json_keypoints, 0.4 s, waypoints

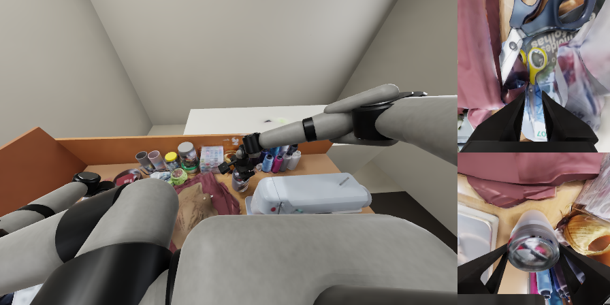R 432 -2 128, 1 0 -100, 92 40 1, 83. L 276 469 36, -19 -12 -97, -59 81 2, 29. Base. Camera 63 62 653, 70 -1 -72, -1 -100 0
{"right": {"points": [430.9, -1.6, 248.0, 384.8, -22.3, 127.6, 479.3, 18.9, 128.5]}, "left": {"points": [299.2, 483.9, 153.0, 261.5, 489.1, 36.5, 290.6, 449.3, 35.8]}, "base": [0.0, 0.0, 0.000]}

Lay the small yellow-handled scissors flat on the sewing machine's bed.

{"right": {"points": [430.8, -1.6, 248.0, 403.1, -14.4, 127.8, 460.6, 10.7, 128.2]}, "left": {"points": [300.1, 484.0, 138.8, 263.7, 489.6, 21.9, 293.3, 449.9, 21.3]}}
